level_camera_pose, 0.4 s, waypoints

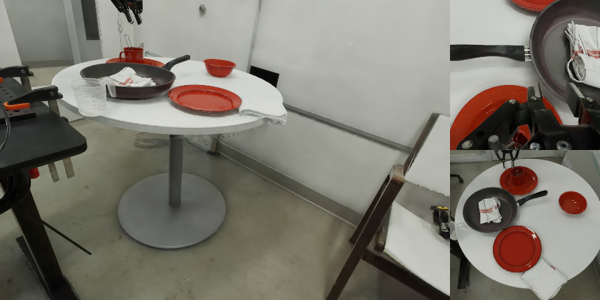R -341 98 1076, 46 81 -36, -58 -4 -82, 33. Camera 307, 6 51 86, 99 -13 0
R415524519546581464442496418033

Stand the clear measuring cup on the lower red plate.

R421519471516593468420494440032
